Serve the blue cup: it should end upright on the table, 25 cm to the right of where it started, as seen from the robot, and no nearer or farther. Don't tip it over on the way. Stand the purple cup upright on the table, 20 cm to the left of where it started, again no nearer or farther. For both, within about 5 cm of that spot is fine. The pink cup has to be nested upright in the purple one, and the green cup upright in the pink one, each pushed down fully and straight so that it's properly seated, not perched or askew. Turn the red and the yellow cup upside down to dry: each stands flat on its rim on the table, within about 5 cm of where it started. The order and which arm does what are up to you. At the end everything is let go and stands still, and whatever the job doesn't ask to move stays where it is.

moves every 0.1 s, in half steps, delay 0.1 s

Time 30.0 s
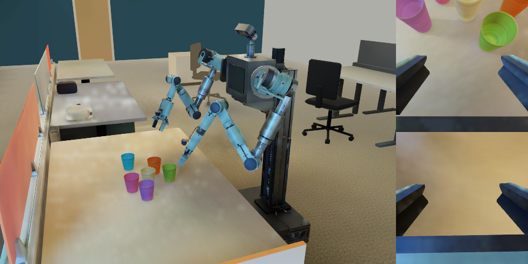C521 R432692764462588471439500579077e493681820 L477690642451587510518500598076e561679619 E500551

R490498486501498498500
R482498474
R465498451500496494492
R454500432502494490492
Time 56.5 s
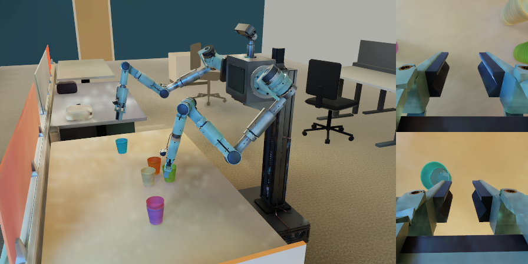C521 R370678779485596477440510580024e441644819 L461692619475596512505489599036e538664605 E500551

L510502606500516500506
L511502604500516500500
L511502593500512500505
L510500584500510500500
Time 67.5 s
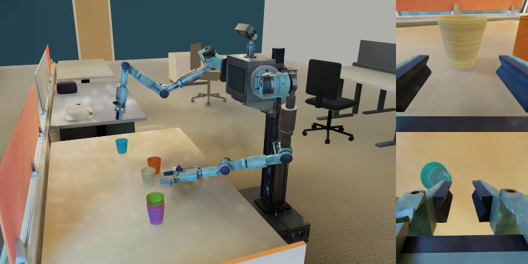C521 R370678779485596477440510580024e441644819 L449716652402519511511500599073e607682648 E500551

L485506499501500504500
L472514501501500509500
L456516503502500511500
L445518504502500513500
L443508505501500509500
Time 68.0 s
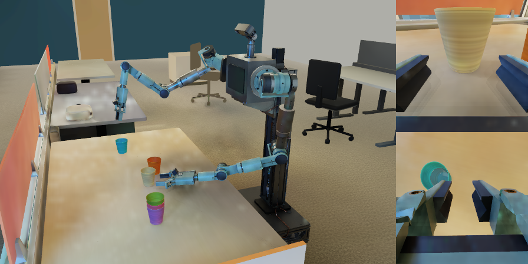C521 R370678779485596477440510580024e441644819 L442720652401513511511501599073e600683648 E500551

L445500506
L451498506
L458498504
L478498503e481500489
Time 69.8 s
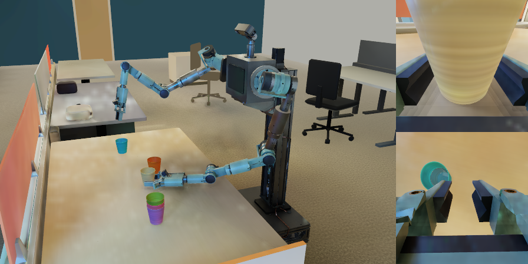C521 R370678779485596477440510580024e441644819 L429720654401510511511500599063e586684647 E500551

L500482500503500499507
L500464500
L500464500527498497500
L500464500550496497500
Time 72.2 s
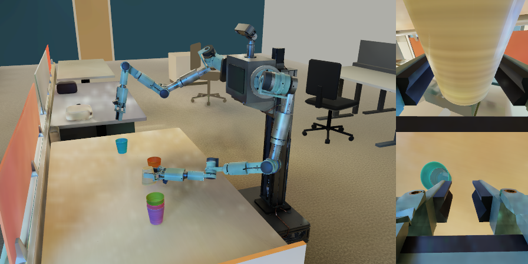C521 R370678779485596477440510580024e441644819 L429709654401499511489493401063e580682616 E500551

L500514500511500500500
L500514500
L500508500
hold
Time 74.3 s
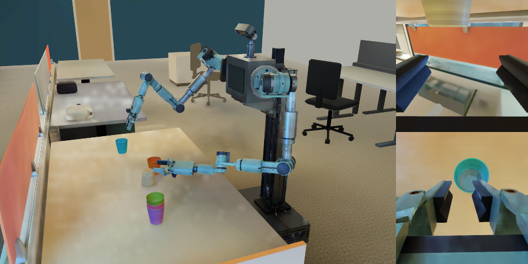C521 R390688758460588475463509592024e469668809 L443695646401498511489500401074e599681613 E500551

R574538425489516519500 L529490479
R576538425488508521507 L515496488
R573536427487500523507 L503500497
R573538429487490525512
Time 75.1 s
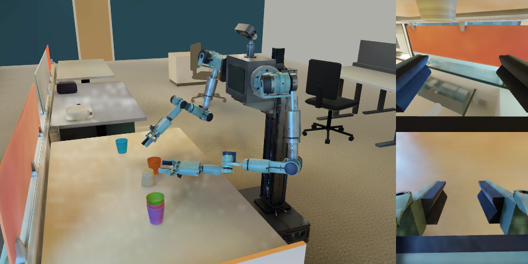C521 R420702725434559453452515587041e514685822 L449694641401498510490500401074e606680609 E500551

R572538431484462532513
R572536432484462532518
R570534432484462532513
R562530440487466529515
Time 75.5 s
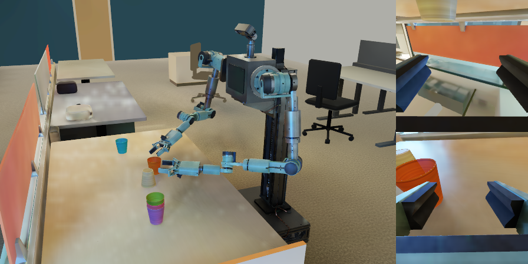C521 R435710709439535429427510567059e518685839 L449694641401498510490500401074e606680609 E500551

R553526449489470526510
R536516464491478518510
R523510477494486511506
R511504487496494505500
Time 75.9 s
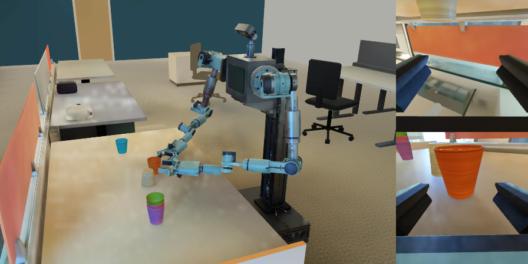C521 R445715699450520416414501551071e514685843 L449694641401498510489500401074e606680609 E500551

R503498497
R500498500
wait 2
R491508490497500501500
R482516480494500504500
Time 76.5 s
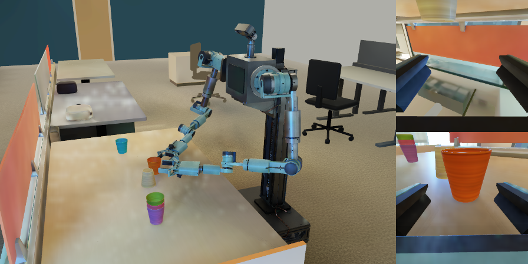C521 R446716698451518414413500550072e513685842 L449694641401498510490500401074e606680609 E500551

R476520466491500507500
R469522457489500507500
R470512455492500504500
R471506456
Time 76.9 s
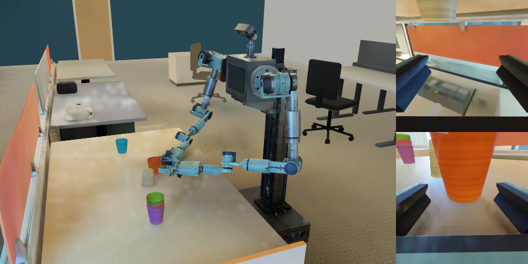C521 R441722691451512414413500550072e513685832 L449694641401498511489500401074e606680609 E500551

R476500459
R481500465
R490500481
R498498495
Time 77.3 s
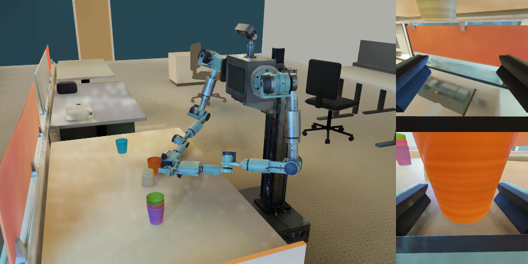C521 R436722683451510414413500550072e509685823 L449694641401498511489500401074e606680609 E500551

hold
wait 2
R500498500500500500495
R500498500500500500495
R500498500500500500495
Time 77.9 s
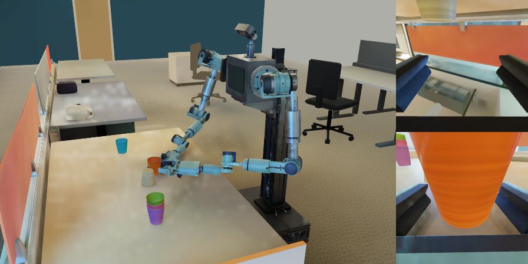C521 R436721683451510414413500550071e509685822 L449694641401498510490500401074e606680609 E500551

R500498500500500500493
R500498500500500500493
R500500500500500500493
R500500500500500500493
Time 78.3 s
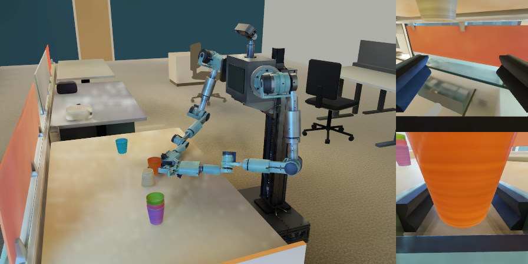C521 R436721683451510414413500550063e509685822 L449694641401498510490500401074e606680609 E500551

R500498500500500500495
R500500500500500500495
R500482500502500501507
R500466500
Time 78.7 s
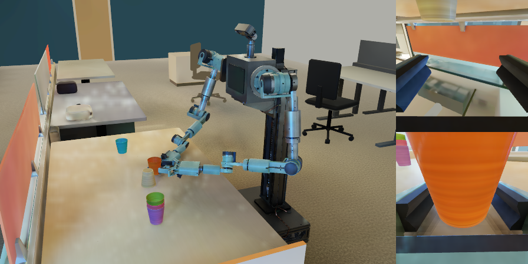C521 R436721683450510414413500550062e509685822 L449694641401498510490500401074e606680609 E500551

R500460500511498523500
R500460500522494544500
R498462499532494558500
R498462499537494569500
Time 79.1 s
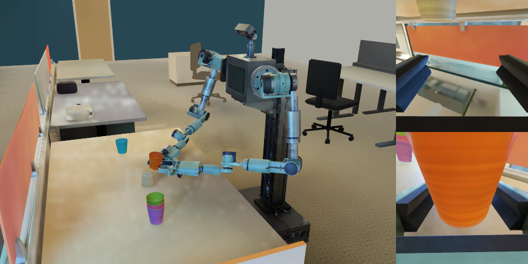C521 R436712682451509413415473546062e508685825 L449694641401498510490500401074e606680609 E500551

R500466500538494571500
R500472500541494575500
R500478500541494575500
R500484500539494574500
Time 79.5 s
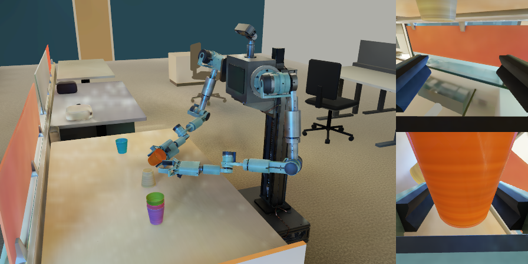C521 R435706682450507414445421526062e509685825 L449694641401498510490500401074e606680609 E500551

R500488500539494574500
R501488498539494574500
R498490499539496574500
R500494500539496574500
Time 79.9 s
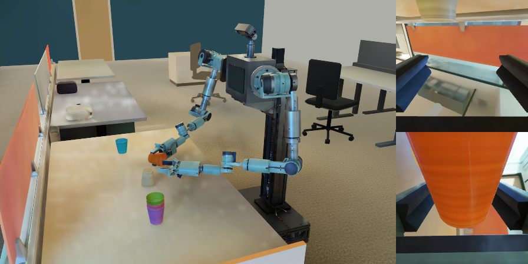C521 R435704682450505414499400495062e513685824 L449694641401498510490500401074e606680609 E500551

R500498500539498574500
R503502499539498574500
R503506499539498569500e537494469
R500508500537498567500e522494476
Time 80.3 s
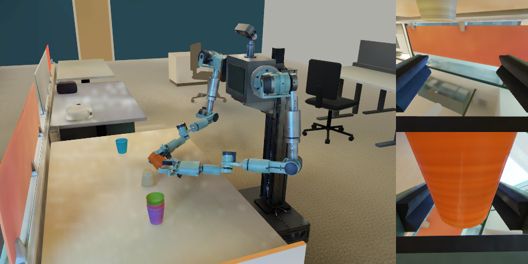C521 R435702682450502413555423467062e523685816 L449694641401498510490500401074e606680609 E500551

R501510498535498566500
R501512498532500563500
R503514499528500557500
R503516499526500552500e496498492
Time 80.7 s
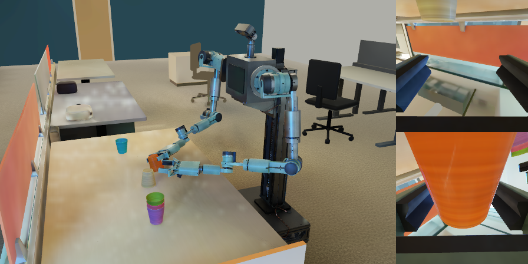C521 R435705682450500413583472452062e528683810 L449694641401498510490500401074e606680609 E500551

R500516500519500535500e486502503
R497518501512500519500
R500516500505500510500
R500514500
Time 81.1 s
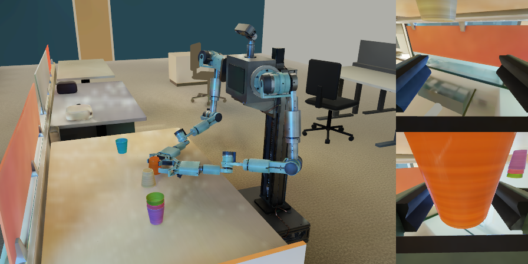C521 R436709682450499413587500450062e528683809 L449694641401498510490500401074e606680609 E500551

R500506500e486502508
Re487504512
hold
hold
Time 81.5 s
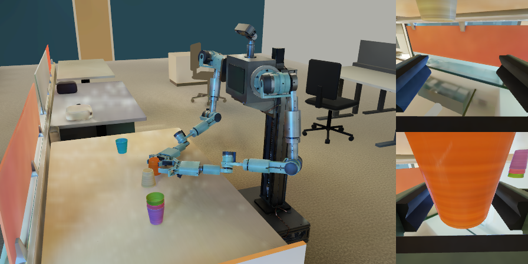C521 R435710683450498413587499450062e527683809 L449694641401498510490500401074e606680609 E500551

hold
R498500499500500500514
R500500500500500500513
R500498500500500500511
R500498500500500500505e493502506
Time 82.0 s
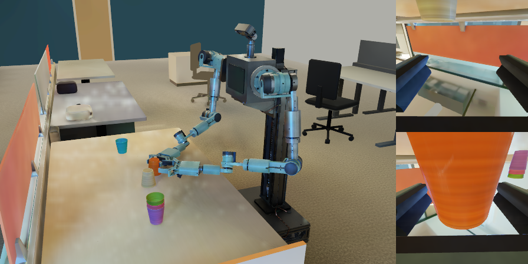C521 R435711682450498413587499450071e526683809 L449694641401498510490500401074e606680609 E500551

hold
hold
hold
hold
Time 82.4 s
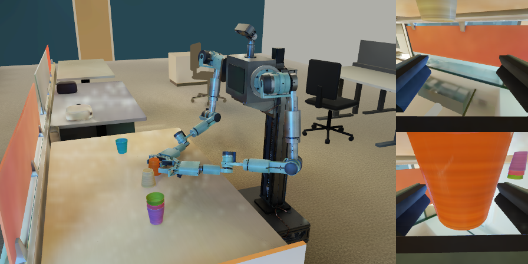C521 R435711683450498413587499450073e526683810 L449694641401498510490500401074e606680609 E500551

R503486503
R505472508
R509454516
R513438524
R513444552e465510607
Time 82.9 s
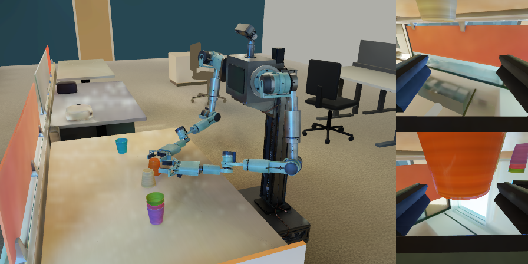C521 R436702685450498413587498450073e525684817 L449694641401498510490500401074e606680609 E500551

R512458577e457504625
R511472581
R505482579
R505486555
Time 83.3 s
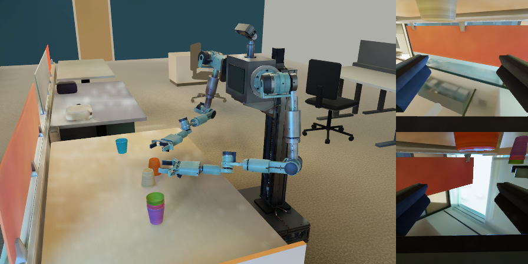C521 R438693699450498413587500450073e519685839 L449694641401498510490500401074e606680609 E500551

R503492537
R501498520
R502500505
hold
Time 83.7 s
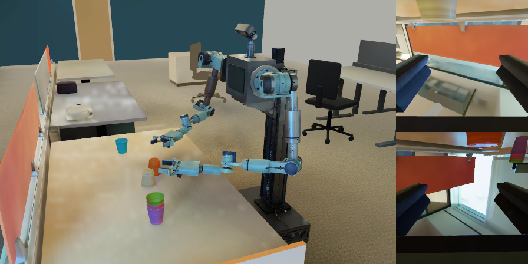C521 R438692707450498414586500450073e518684848 L449694641401498510489500401074e606680609 E500551

hold
hold
hold
hold
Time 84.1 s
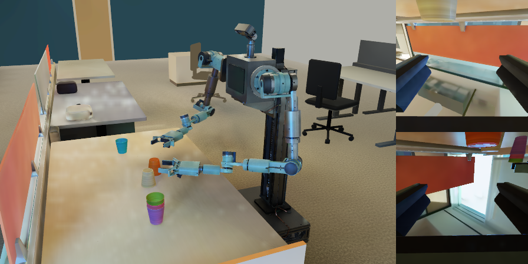C521 R439692706450498413587500450073e518684848 L449694641401498510489500401074e606680609 E500551

hold
hold
hold
hold
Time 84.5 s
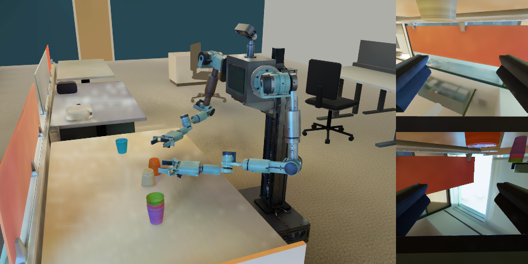C521 R439692706450498413587500450073e518684848 L449694641401498510489500401074e606680609 E500551

hold
hold
hold
hold
